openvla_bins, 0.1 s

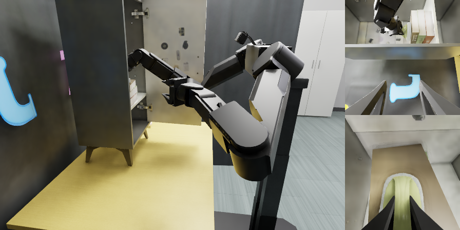R -302 -228 1198, -81 49 33, 18 -33 93, 20. L -30 -108 893, -70 -26 67, -1 94 35, 49. Camera 698, 0 -94 -34

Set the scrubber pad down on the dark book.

128 128 128 128 128 128 17 128 128 128 128 128 128 127
